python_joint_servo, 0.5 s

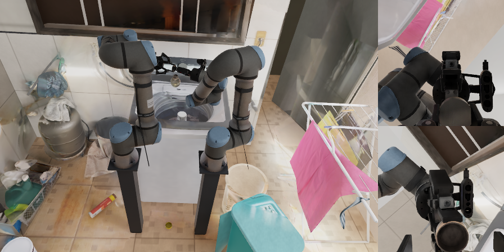R joints -65 -100 -139 58 130 36, 421 -7 1194, 42 91 -2, 71 -34 -61, 87. L joints -74 -103 -93 -152 35 43, 428 6 1196, -31 -95 -11, 55 -27 79, 35. Camera -937 -41 1996, 73 -4 -68, 0 -100 6
right.servo_j([-1.130, -1.752, -2.427, 1.005, 2.270, 0.636])
right.gripper.move(0.087)
left.servo_j([-1.287, -1.801, -1.626, -2.655, 0.605, 0.747])
left.gripper.move(0.035)

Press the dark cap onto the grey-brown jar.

right.servo_j([-1.275, -1.709, -2.479, 1.009, 2.415, 0.629])
left.gripper.move(0.000)
